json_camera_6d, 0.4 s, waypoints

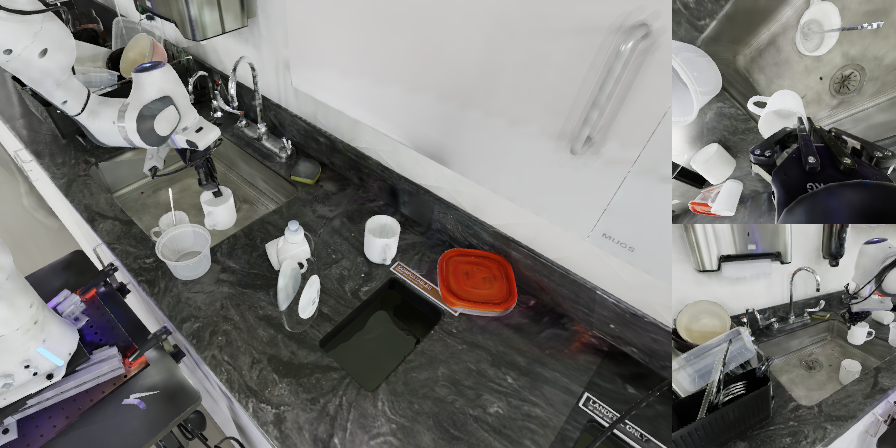R -306 -86 1105, 20 67 71, -20 -68 70, 7. Camera 924, 1 -70 -71
{"arm": {"position": [-0.306, -0.086, 1.105], "rotation": [-0.959, 0.283, 0.004, -0.199, -0.683, 0.703], "gripper": 0.007}}

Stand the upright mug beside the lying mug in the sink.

{"arm": {"position": [-0.359, -0.010, 1.127], "rotation": [-0.979, 0.162, 0.122, -0.030, -0.713, 0.701], "gripper": 0.000}}
